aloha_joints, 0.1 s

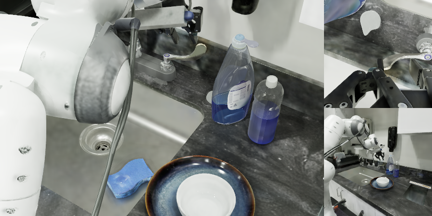R joints 7 37 6 -80 -27 129 14, 786 101 157, 31 -23 -92, -15 95 -29, 45. Camera -74 -303 873, 62 34 -71, 48 -88 0
[0.114, 0.653, 0.113, -1.391, -0.479, 2.258, 0.252, 0.51]

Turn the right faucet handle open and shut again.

[0.113, 0.646, 0.110, -1.405, -0.483, 2.265, 0.255, 0.50]
